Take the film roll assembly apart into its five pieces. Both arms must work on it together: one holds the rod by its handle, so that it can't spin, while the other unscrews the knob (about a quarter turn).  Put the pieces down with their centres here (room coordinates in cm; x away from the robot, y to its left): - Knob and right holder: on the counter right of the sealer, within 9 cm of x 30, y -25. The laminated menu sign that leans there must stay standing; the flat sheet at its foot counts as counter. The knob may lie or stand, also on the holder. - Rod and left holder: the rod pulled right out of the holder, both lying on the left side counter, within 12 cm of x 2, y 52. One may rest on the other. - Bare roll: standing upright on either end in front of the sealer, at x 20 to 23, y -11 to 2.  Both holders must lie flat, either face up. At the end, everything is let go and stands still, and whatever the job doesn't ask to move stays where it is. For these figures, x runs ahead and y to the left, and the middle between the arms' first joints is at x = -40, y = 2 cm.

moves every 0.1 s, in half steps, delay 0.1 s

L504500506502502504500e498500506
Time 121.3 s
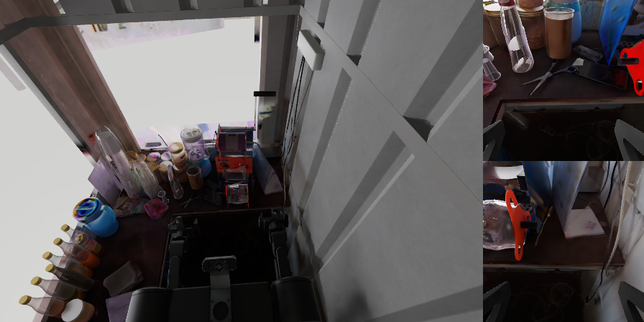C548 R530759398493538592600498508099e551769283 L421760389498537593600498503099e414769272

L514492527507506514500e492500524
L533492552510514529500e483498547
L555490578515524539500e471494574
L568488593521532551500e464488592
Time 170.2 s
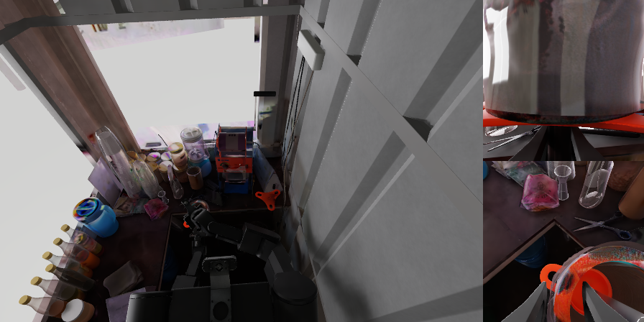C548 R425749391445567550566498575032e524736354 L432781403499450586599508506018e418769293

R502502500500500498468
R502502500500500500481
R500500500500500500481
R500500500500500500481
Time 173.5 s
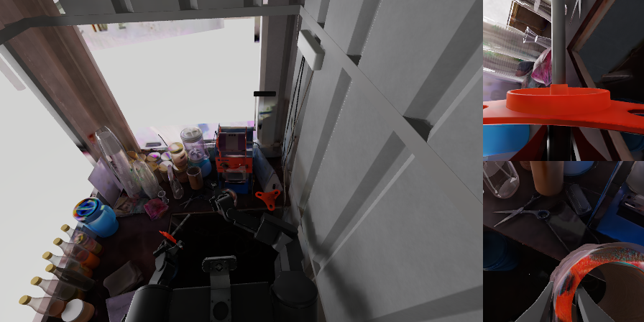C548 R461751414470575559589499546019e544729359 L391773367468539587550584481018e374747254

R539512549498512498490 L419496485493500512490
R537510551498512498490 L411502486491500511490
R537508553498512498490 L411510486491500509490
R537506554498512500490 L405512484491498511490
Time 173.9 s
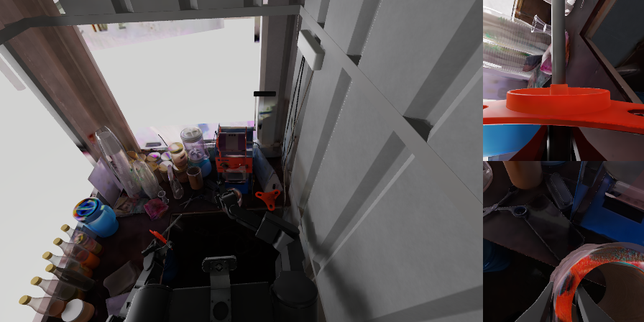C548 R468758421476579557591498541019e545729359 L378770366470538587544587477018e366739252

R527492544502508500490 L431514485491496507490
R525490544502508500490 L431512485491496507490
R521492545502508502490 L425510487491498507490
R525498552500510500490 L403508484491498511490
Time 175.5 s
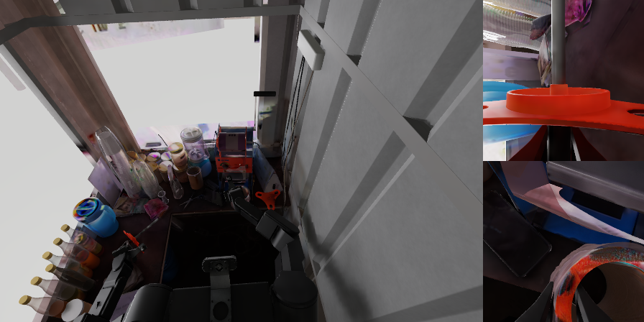C548 R477768434484581557594496533019e545728359 L347770364467541585534589471018e354722251

R494500506 L485508491
R496496506 L485506491
R496496504 L486504493
R496496504 L492502495
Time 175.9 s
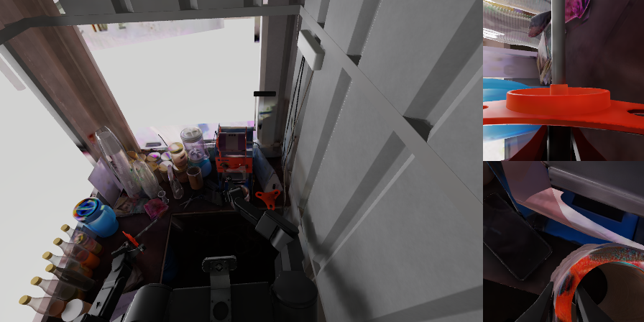C548 R477769434483580557594496533019e545728359 L346771363467541585534589470018e354721251

R498496504 L496500500
R496494504 L498502500
R498496504
R496496502
R498496502
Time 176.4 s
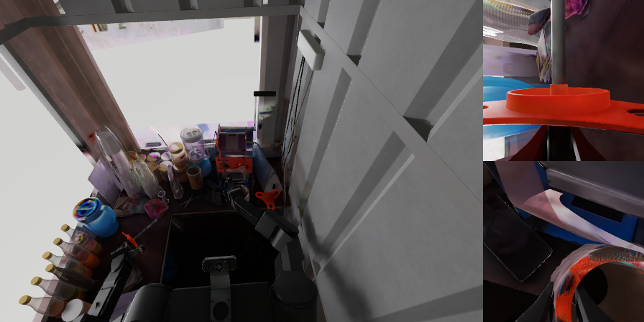C548 R477768435483580557594497533019e544728359 L345771363466541584534589470018e354721251

R496496500
R496496500500500500514 L500502500498500504490
R496496500500500500514 L502508500494500506490
R496488500500500500513 L506516502485502513490
R502480502 L508522505481502517490
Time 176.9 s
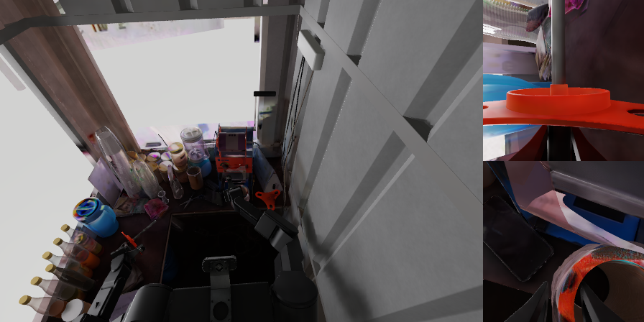C548 R476768434482580557594497533031e544728359 L344773361463545581530589465018e353720252

R504460502 L509516511481504517490
R504440504 L505510508481502517490
R496426498 L504504506483502517490
R495430488 L506498506485504517490
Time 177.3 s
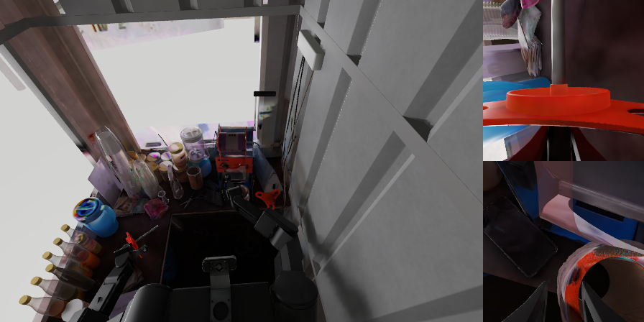C548 R474761433482581555595499532031e544726360 L344776361457551574520586452018e351719256

R490446465 L508490505485504515490
R483454449 L512482507487504513490
R481466453504496498500 L513480509493504510490
R490484475504496498500 L512472507491504509490
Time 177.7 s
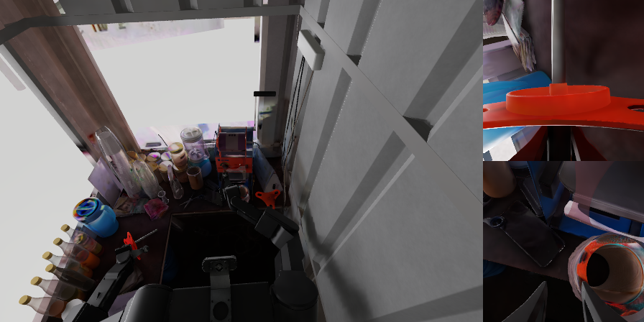C548 R472753426482581556595499531031e544725361 L342776361452554569512582444018e349715259

R502496494 L508468499483504513490
R508500501 L508454503483504517490
R508502501 L510448507485504517490
R510502501 L518454507483506515490
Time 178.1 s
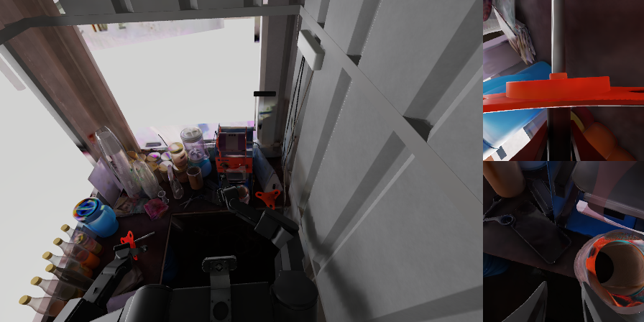C548 R470752424481580557595500532031e544725361 L341770359445557561504575434018e346710262

R510502501 L516456507481506517490
R510502503 L517456513481504519490
R506500500 L519456515483504519490
Re506488506 L527462520483504517490
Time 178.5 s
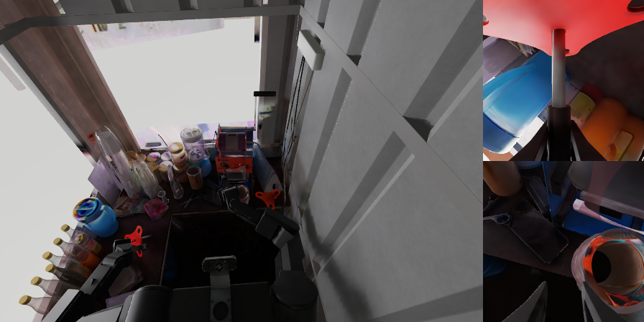C548 R472752424482580557595498532031e545725361 L341762359438558552494563422018e344705268

Re506486506 L527464520481504517490
R500496502 L527462524485504513490
R500492504 L525464520487504511490
R498496502 L516466503492504505490
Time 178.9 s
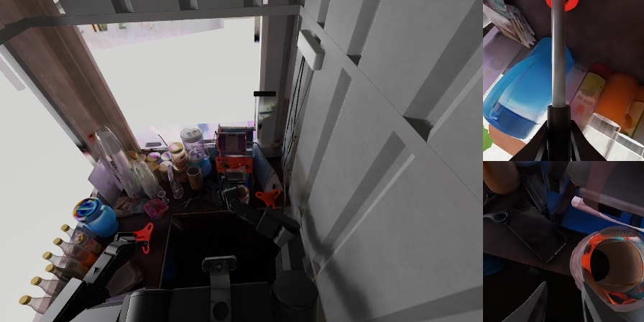C548 R472753424483581557595497532031e546724362 L342754361430556543487549414018e344706275

L502458494500502498490
L493474488505492492490
L481484489509482489490
L489518491509476479490
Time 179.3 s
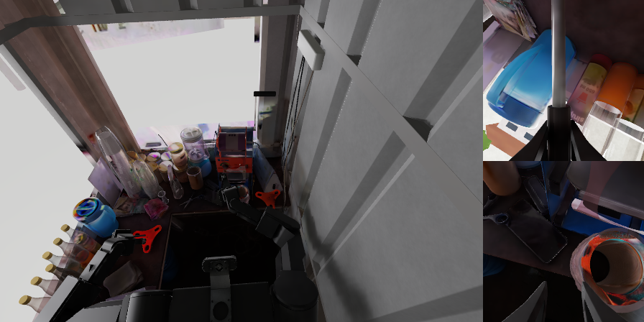C548 R472752424483580557595497532031e545723362 L342747360431559541493551414018e343704275

L485534491510472477490
L486540493510470473490
Re504488506 L487540491510470473490
Re504488506 L484536493512470475490
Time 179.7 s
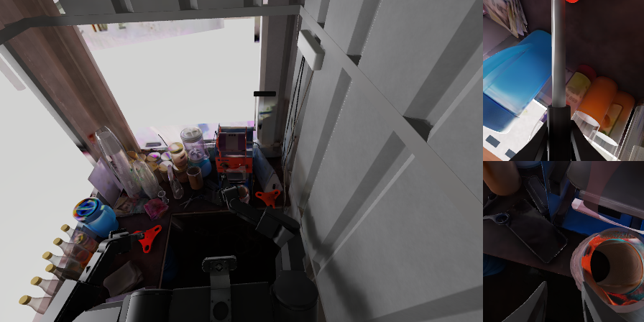C548 R472752424483581557595498532031e546723362 L339752360434567534516557419018e344707273

R504498502 L487538491510470475490
R504500500 L487538491510470475490
R502502500 L487538491510470473490
L487538491510470473490e507518492
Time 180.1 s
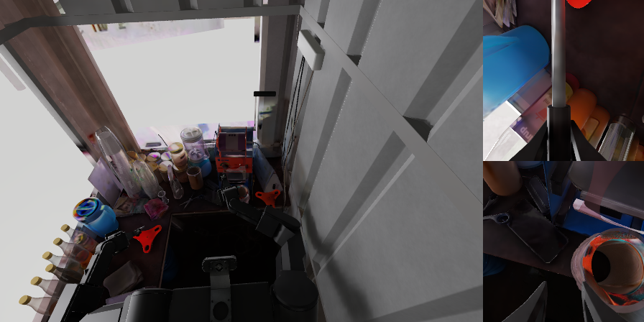C548 R471752424483580557595498532031e546722363 L336757359440575527541558430018e346713271

R502504500 L487538491510470475490e506514494
L485538489508472474490
L487538489510470473490
L489540491510470473490
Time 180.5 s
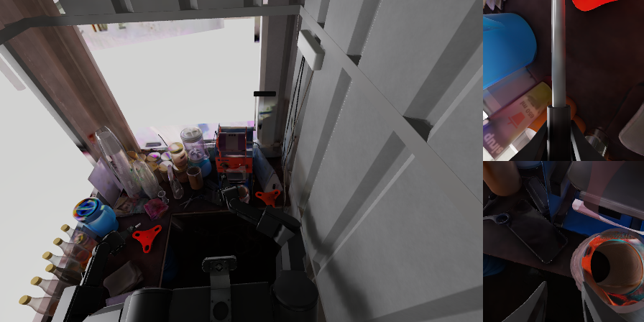C548 R472752424483580557595497532031e546722363 L333762358449583523564554446018e348716270

L491542491510472473490e508516495
L489538491510470473490e504510494
L487538487508472476490
L487538491510470475490
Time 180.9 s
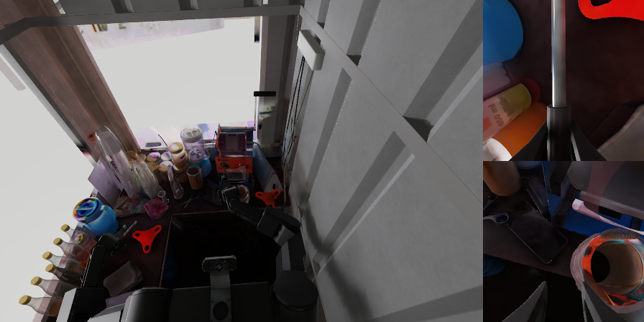C548 R472752424483580557595497532031e546722363 L330769357461590521584544468018e350721269

Re504490504 L492542493512470471490
Re504490504 L500558496514474471490e514526493
R502494502 L504564500518476473490e517528491
R500492504 L508568495511484479490
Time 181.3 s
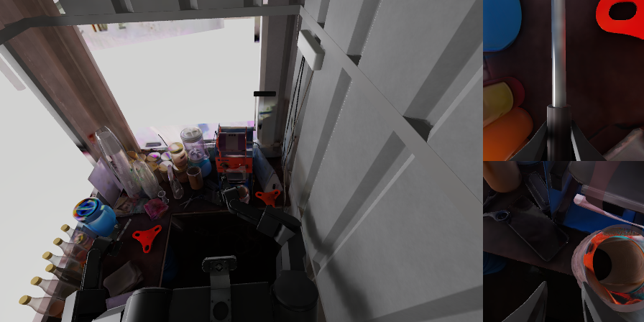C548 R472753424483581556595498532031e546721363 L328776358473593526595531490018e353725268

R500492504 L518566495509488481490
R500494502 L516552497509492485490
L508538499509494489490
L506528498505494492490
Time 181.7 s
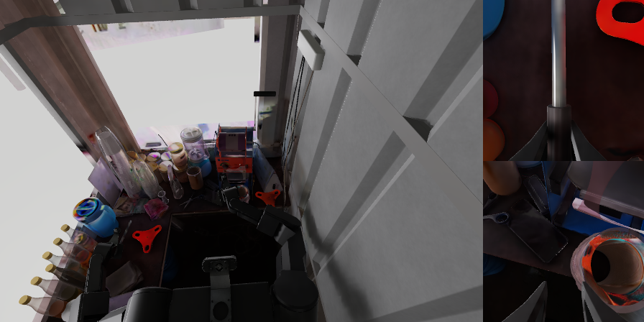C548 R472752424483580557595497532031e546720363 L330784358480593531597523497018e355729267

L508526497502496494490
L512526499
L508526497
L508526497
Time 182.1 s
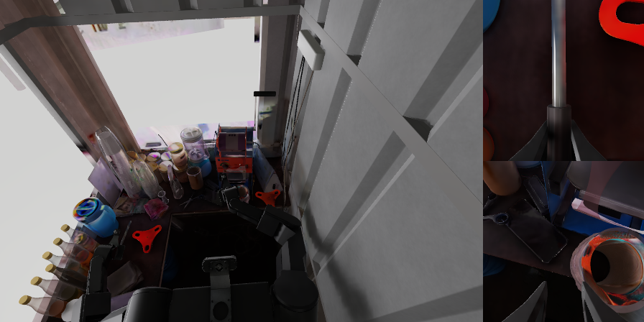C548 R472752424483580557595497532031e546720363 L330787358481592534598520500018e356731267

L508528497498500496490
L510526499
L510522497
L512514501
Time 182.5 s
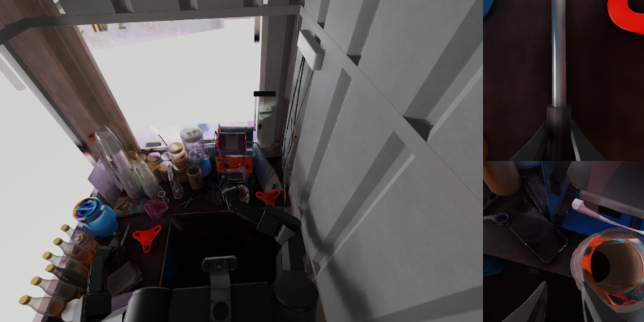C548 R472752424483580557595497532031e546720363 L329790357482592533598519501018e357732267

L512510503
L512510503
L512510503
L512510503
L510508503
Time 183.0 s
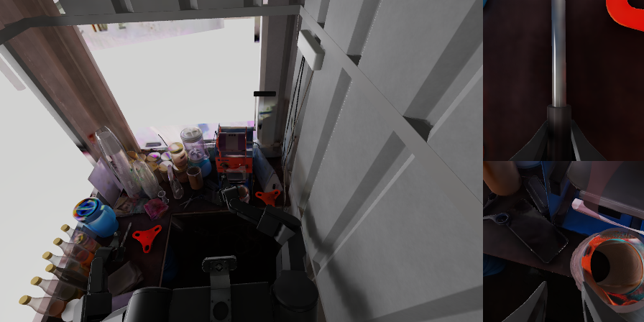C548 R472752424483580557595497532031e546720363 L330791357482593533598519501018e357732267

L504502502
hold
hold
L500500500500500500515
L502500500500500500515
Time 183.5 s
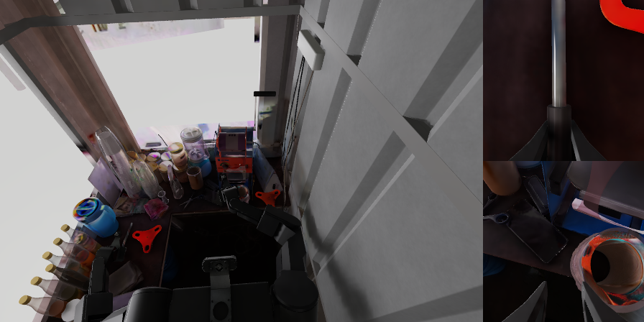C548 R472752424483580557595497532031e546720363 L331792357483593533598518500018e357733267

L500500500500500500514
hold
hold
hold
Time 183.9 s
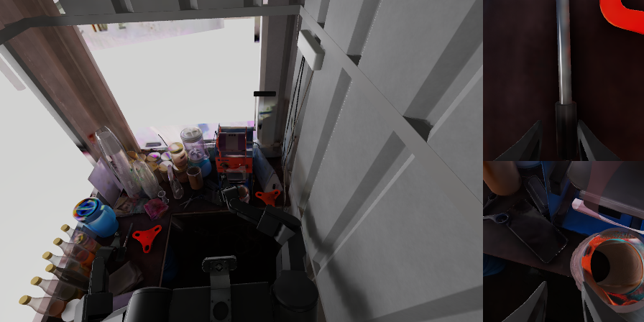C548 R472752424483580557595497532031e546720363 L331792358483593533598518500031e357732267

hold
L502462494
L503422488
L504388494506502500500
L493378491506502504500
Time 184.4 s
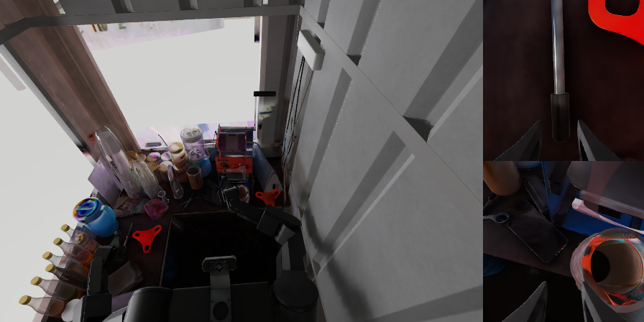C548 R472752424483580557595497532031e546720363 L332785356485594531599516500031e357731265

L496422498506502504500
L502468500
L504496496
L504500496
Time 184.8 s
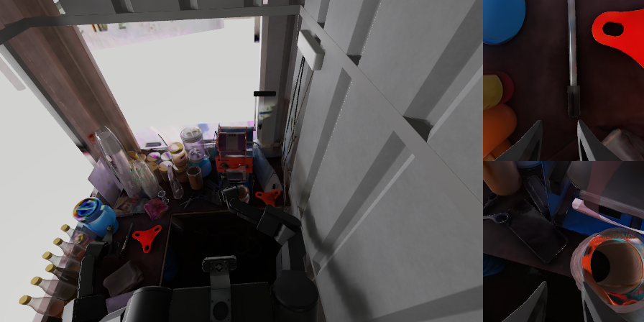C548 R472752424483580557595497532031e546720363 L331772356482592534598519500031e354726262

L504500496
L504500496
L502500496
hold
hold
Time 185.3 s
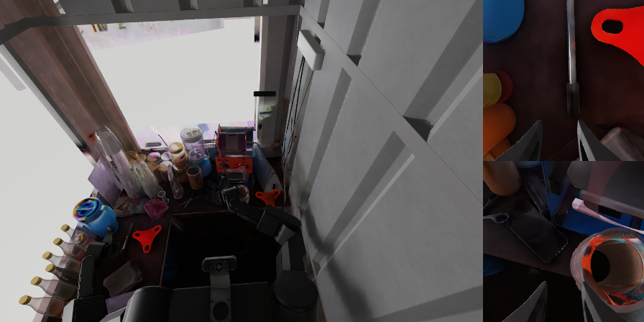C548 R472752424483580557595497532031e546720363 L331772356482592534598519500031e354726262

hold
hold
hold
hold
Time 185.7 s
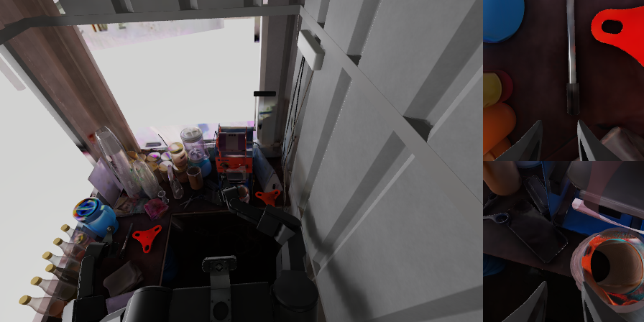C548 R472752424483580557595497532031e546720363 L331772355482592534598519500031e354726262

hold
hold
hold
hold
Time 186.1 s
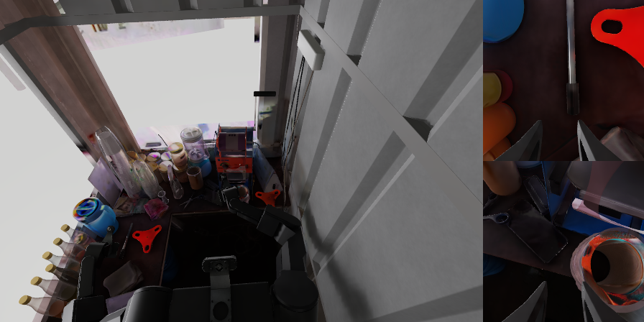C548 R472752424483580557595497532031e546720363 L331772355482592534598519500031e354726262

hold
hold
hold
hold
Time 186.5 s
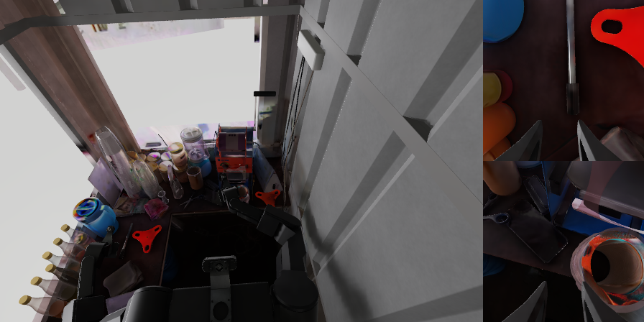C548 R472752424483580557595497532031e546720363 L331772355482592534598519500031e354726262

done
